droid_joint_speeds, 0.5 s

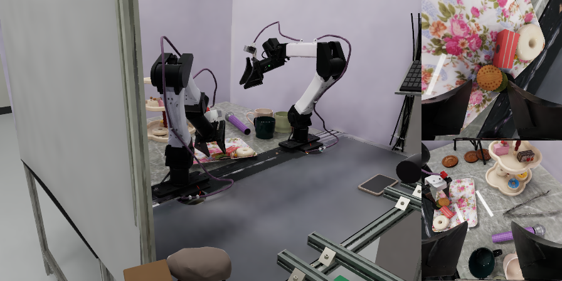R joints -8 57 51 -39 -61 -39, 250 -205 249, 47 81 -34, 87 -50 0, 87. L joints -52 75 29 -12 21 -3, 110 63 42, 2 -62 -78, -82 -45 34, 66. Camera -881 879 583, 73 -58 -36, -62 -78 0

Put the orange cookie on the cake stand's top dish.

[0.00, 0.00, 0.00, 0.00, 0.00, 0.01, 0.00, -0.02, 0.10, -0.02, 0.12, -0.02, -0.02, 0.24]
